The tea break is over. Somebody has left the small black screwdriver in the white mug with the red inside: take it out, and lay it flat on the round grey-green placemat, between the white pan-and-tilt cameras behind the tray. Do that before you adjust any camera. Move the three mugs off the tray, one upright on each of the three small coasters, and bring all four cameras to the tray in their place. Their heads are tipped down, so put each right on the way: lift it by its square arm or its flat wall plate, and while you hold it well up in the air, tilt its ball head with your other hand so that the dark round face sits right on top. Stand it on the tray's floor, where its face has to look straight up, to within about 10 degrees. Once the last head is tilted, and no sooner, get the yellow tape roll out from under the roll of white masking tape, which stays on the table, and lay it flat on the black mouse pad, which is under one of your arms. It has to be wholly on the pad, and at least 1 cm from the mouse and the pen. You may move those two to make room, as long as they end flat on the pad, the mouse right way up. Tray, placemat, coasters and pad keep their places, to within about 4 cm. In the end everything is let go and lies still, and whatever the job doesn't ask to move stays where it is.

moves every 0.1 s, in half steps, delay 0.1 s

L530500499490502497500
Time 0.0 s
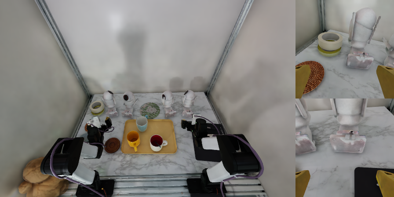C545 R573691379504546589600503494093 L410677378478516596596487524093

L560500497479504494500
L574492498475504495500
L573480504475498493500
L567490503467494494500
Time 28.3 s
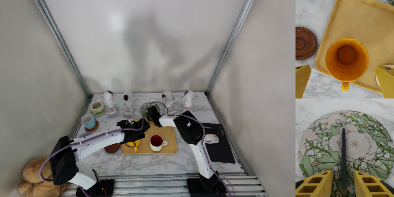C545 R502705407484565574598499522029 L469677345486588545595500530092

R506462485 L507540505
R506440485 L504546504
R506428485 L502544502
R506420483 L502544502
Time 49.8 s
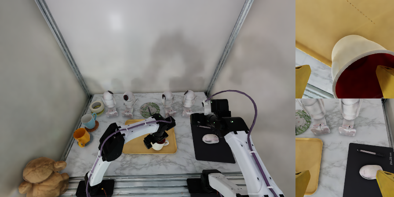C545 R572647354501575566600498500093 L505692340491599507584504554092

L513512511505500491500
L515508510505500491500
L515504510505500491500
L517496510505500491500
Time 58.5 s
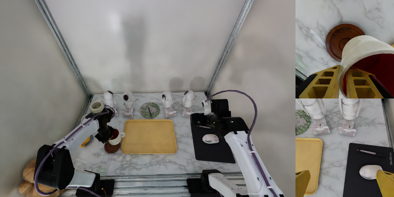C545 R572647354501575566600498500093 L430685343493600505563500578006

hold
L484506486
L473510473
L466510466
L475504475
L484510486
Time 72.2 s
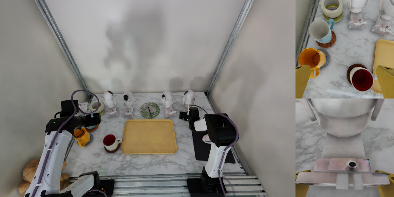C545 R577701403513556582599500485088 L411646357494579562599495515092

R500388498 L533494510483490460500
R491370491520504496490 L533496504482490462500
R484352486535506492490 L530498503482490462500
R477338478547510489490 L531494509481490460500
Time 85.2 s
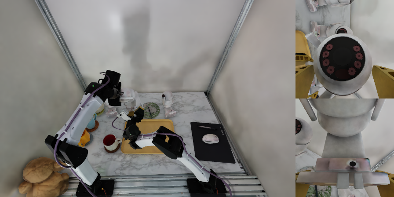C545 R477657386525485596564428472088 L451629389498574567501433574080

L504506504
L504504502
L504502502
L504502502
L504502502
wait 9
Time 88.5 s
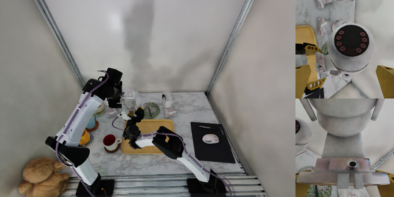C545 R477657385526485595565429471088 L454624382500577564502436577092

L483460488510494501500
L483466490508496503500
L483468492508496503500
L485470494510496503500
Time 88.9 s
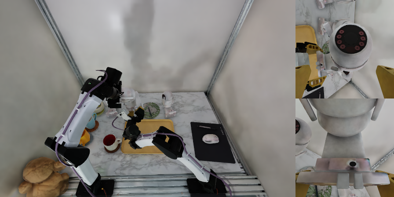C545 R477657385526485595565429471088 L454623381500577564502436577092

L485474496508496503500
L487478495508496501500
L491478495508498499500
L493482495506498499500
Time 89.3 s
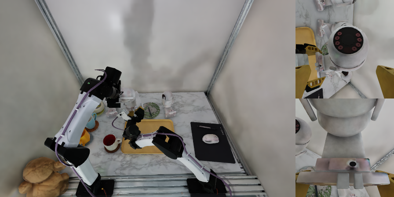C545 R477657385526485595564429471088 L453621381498576565502435576092

L495482494
L497486494
L500492496
L502496498
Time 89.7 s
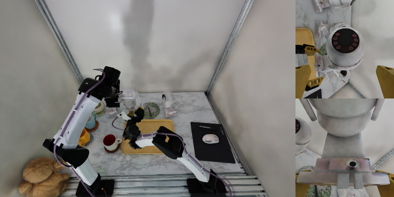C545 R477657385526485595564429471088 L452619380497575567501433575092

hold
L502504502
L502504502
L502504502
L502504502
L502504502
L500504502
L500504502
L500504502
R502510496490488501490 L496506498499508506500
R503520494480474502490 L492510497498514514500
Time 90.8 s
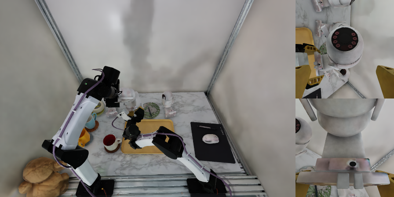C545 R477657385525486596564428472088 L452619380498574567501433574092

R507518489472464505490 L485514492498522520500
R505494487474460517490 L483516488499526524500
R504478485473460527490 L479512488501528524500
R511484487471462529490 L477506492503528524500
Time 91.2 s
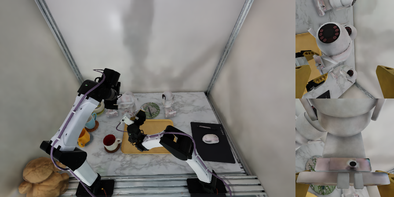C545 R478666383506500600560420496088 L451621377497576565513436576092

R514494482471464525490 L477506494503528524500
R516502480468466524490 L479510494501530524500
R515498476470468521490 L479512494501530524500
R513488474472468523490 L479514492501530524500
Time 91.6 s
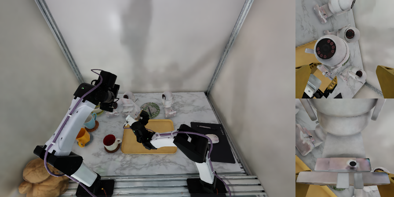C545 R479671379483520596560425526088 L447623375495576565529439573092

R513474472475468525490 L479514490500532522500
R511464475477470527490 L479512492500532522500
R509458475477470527490 L479512492502532522500
R505456473479468527490 L481514492502532522500
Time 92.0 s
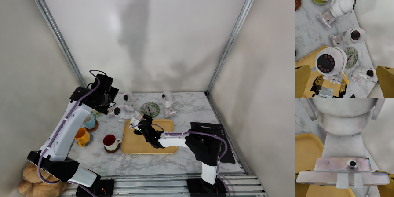C545 R481677373464540584553434554088 L443625373494576565545444570092

R505458471479468525490 L481516492500532522500
R503460470479466525490 L479514492500532522500
R500462468478466523490 L477516494501532524500
R498462464480464522490 L477518492501532524500
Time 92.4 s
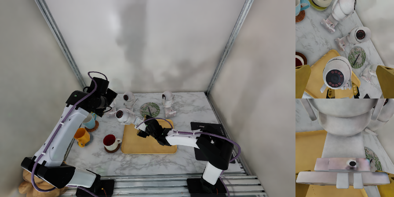C545 R484679367448552567544449574088 L439628370494576564559451564092

R498462462480462522490 L477518491500532522500
R496462460482460520490 L477516491502532522500
R495464458482458520490 L477518491502532522500
R495468454484456520490 L477518491502532522500
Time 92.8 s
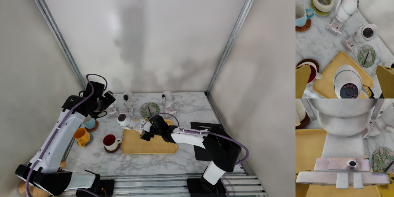C545 R486682360435560546532467589088 L434631367493577564572460557092

R494474450484454518490 L477520492502532522500
R494480446484454518490 L475520493500532522500
R494488444484452518490 L475522491500534522500
R494498444482450518490 L473522491500534522500
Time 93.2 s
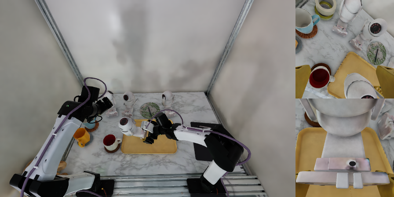C545 R487684354426562526518482597088 L429634365492577563581468549092

R493522453482448518490 L473526489502534522500
R493546458478448517490 L473526489503534524500
R491564473485460512490 L471526489503534524500
R488558485493472511490 L469526489502534522500
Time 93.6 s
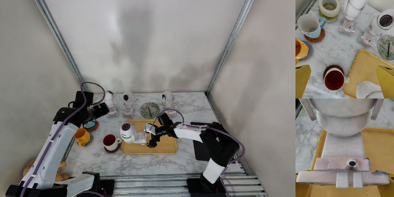C545 R488688347419559502499496600088 L423638361491578562589479539092

R483532496503482512490 L467526490502534522500
R482516502510486515490 L471526489502532520500
R485510506510490515490 L481520494504530516500
R486508502508490513490 L488518499503526512500
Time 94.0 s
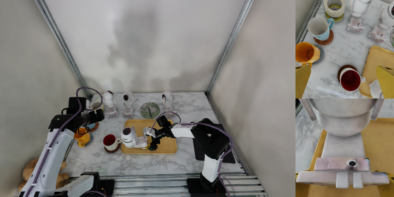C545 R488697344420559492491502600088 L415643356488578562595492529092

R490508501505492509490 L490514503503524510500
R492506499505492509490 L492514503505520508500
R492506499505492508490 L492512503505518506500
R492508499505492508490 L494510503504516504500
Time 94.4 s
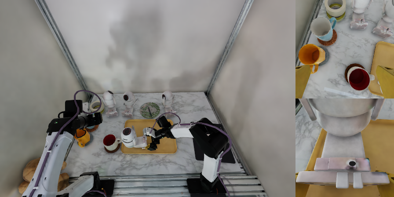C545 R488698345419558492491501600088 L412645355488578562598497522092

R492508499503492508490 L494508505504516504500
R492508499505492508490 L494510503504514504500
R494506499503492508490 L496510504504514504500
R494504499503492508490 L501506506506512501500
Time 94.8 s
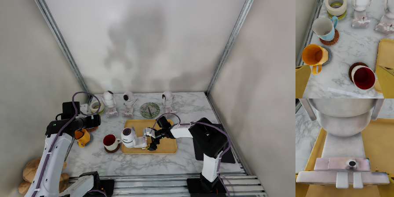C545 R488699345419558492491500600088 L410647353488578561598500518092

R494504497503492508490 L505504509506510499500
R494504499503492508490 L507502509506508497500
R494504499503494506490 L505502509506506497500
R496500498502496504490 L505502509506506497500
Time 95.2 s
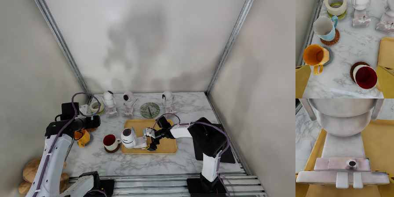C545 R487699345418557491489500599088 L409647353489578562599501516092

L505502508506506497500
L505500506504504498500
L502498504
L500498504
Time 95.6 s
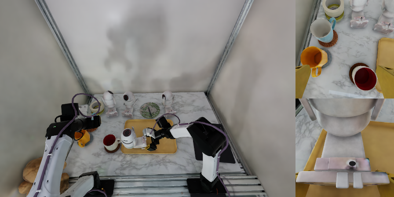C545 R487699345417555490487498599088 L410648354491577564599500514092

hold
hold
hold
R502502500500500500514
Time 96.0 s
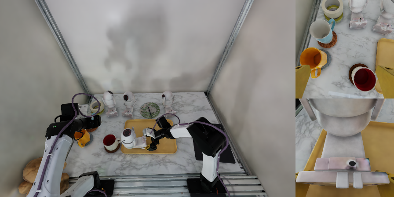C545 R487699345417555490487498599088 L410647354492576564599499513092

R502502500500500500507
R502502500500500500506
R508512501497504492500
R510518501497504490500
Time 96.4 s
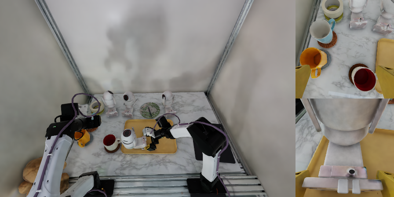C545 R485697345415551489485496599093 L410647354492576564599499513092

R510518501497506488500
R524504497497506488500
R535488492497506488500
R551462488499504492500
R561438483501504494500
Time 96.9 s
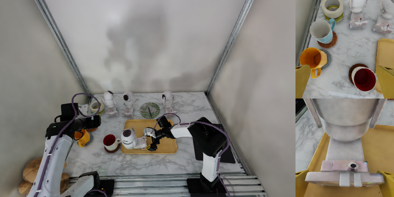C545 R488697344416553489486498599093 L410647354492576564599499513092

R565440487500516496500
R565454489495530494500
R567476503491542495500
R567486525489550493500
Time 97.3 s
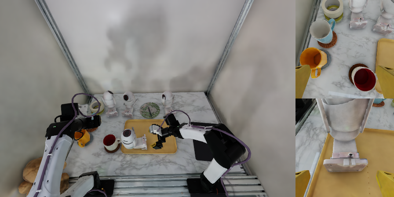C545 R497687343415553498494495600093 L410647354492576564599499513092

R566494551491556495500
R562494568498558496500
R559500574500560498500
R557500578502560500500
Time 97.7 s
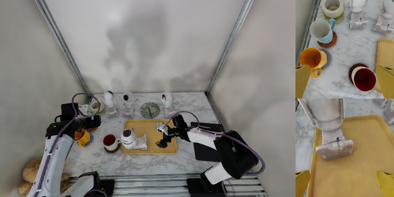C545 R508687348418555515519501598093 L410648355492576564599499513092

R555498582504560500500
R554496587506560501500
R554496589508560501500
R554498589508562501500
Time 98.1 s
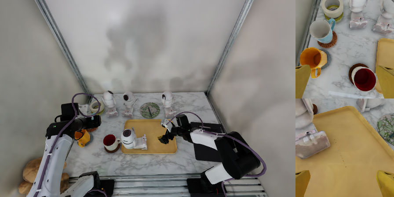C545 R516689358426557535544502590093 L410648355492576564599499513092

R556504590506562501500
R558510590504564502500
R562518590502564502500
R564516589504566502500
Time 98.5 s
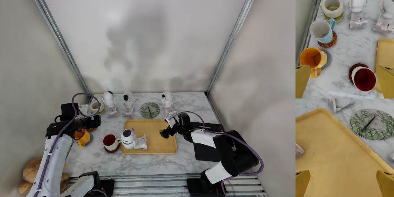C545 R523690369437556554565501576093 L410648355492576564599499513092

R564512589506566501500
R566504591508566501500
R566496589508564501500
R560486588512560501500
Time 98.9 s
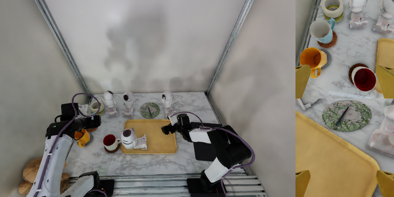C545 R531695377454559566583502556093 L410648355492576564599499513092

R551476583514552502500
R546476573514544502500
R541478562512538503500
R536480554512534503500
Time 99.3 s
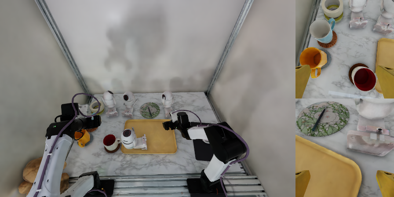C545 R537696385468559574592501539093 L410648354492577564599499513092

R532480549512530501500
R529480547512526501500
R527480545512526501500
R527480545512526501500
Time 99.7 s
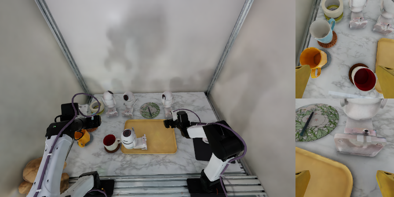C545 R540696388475559577595501531093 L410647354492577564599499513092

R525480544512524501500
R520480538512520501500
R518478532512516501500
R515478530510514501500
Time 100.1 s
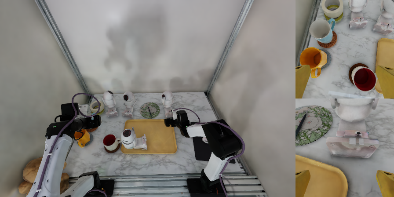C545 R541697390479559578597500526093 L410647354492577564599499513092

R513480529510514501500
R513480529510514501500
R511482527510512501500
R509484523510510501500
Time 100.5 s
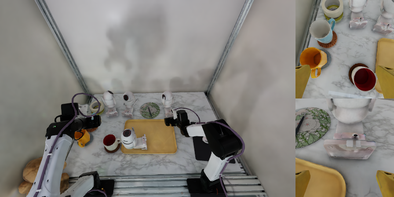C545 R542696391481558579597500524093 L410647354492577564599499513092

R506486515508506501500
R505492509504504502500
R502494504
hold
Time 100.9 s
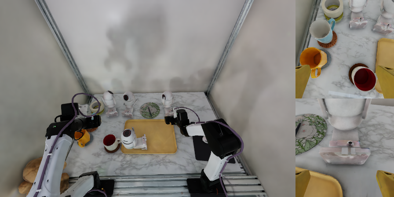C545 R543694394483555582598500520093 L410647354492577564599499513092

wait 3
R498506504
R497510510500500498500
R498512514
R498512514
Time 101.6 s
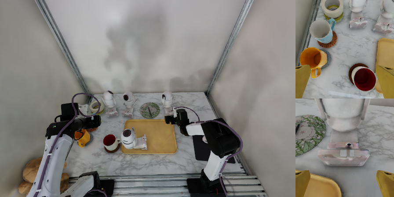C545 R543694395484555582598500519093 L410647354492577564599499513092

R498510514502502498500
R498508516
R499506512
R499502506
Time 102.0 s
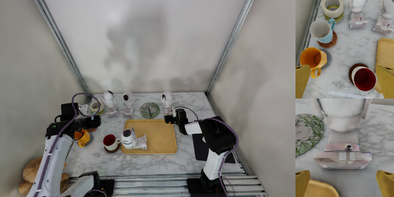C545 R543697397485555582598499519093 L410647354492577564599499513092

hold
hold
hold
hold
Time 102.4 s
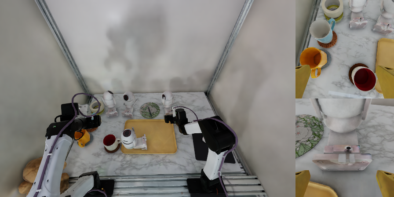C545 R543696398485554583598499518093 L410647354492577564599499513092

R495508511
R492516519
R492514517
R494514517
R496508515
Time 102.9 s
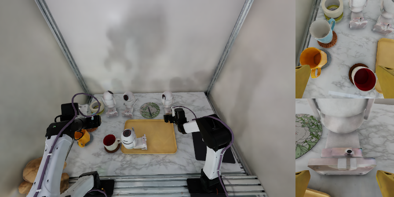C545 R542699400486555582598499518093 L410647354492577564599499513092

R494508519
R496510515
R496510515500500500500
R497512512
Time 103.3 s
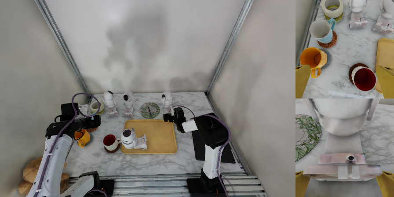C545 R542700403485554583598499518093 L410647354492577564599499513092

R498510514
R499508508
R500504504
hold
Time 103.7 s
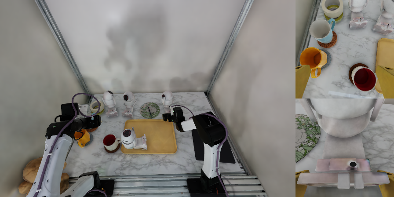C545 R541702405485554583598499518093 L410647354492577564599499513092

hold
R500502500500502498460
R500502500500502498460
R500502500500502498460
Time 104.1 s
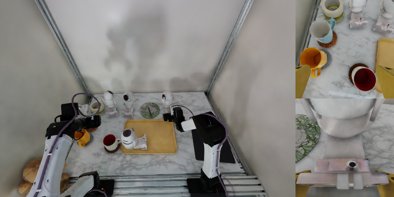C545 R541701405486554583598499518088 L410647354492577564599499513092

R502502500500502498460
R502502500500502498460
R502484500 L529500493508504495500
R502466500 L561498485517508490500
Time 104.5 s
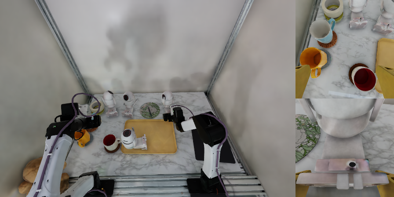C545 R541701405486554583598499518088 L410647354492577564599499513092

R504456500 L570498480521508486500
R504430500 L580500479524506483500
R504402498 L577500489526502481500
R504390498 L574504496524502483500
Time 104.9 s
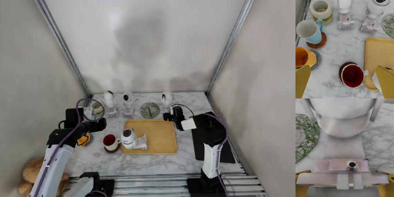C545 R541701405487557581598498517088 L422647351501571570600493506092

R499372488506490497490 L570502498526498481500
R490356485511478493490 L571496502530496481500
R484350486515470494490 L565494503530496481500
R475346475519464494490 L565492505530492479500
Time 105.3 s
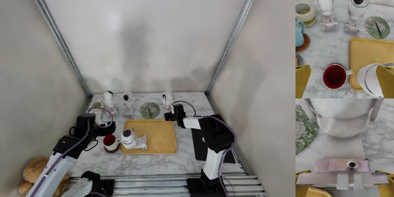C545 R543696400490566574598493519088 L436648348511564576599485498092

R472352461519458494490 L565488505532490476500
R471364453517460494490 L565488505532492476500
R471374441515458492490 L563488503532490476500
R470388429513456492490 L561484501533488474500
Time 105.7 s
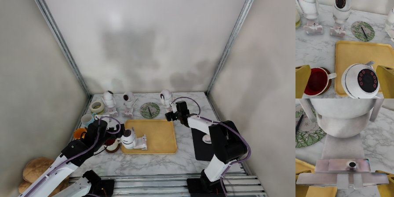C545 R543684393485568572594487533088 L449649347519555581597479492092

R471402423511458493490 L562484499531490474500
R470412415509456493490 L562486497531488474500
R467424405507454493490 L562486495531486474500
R465434403505454493490 L561490491529488475500
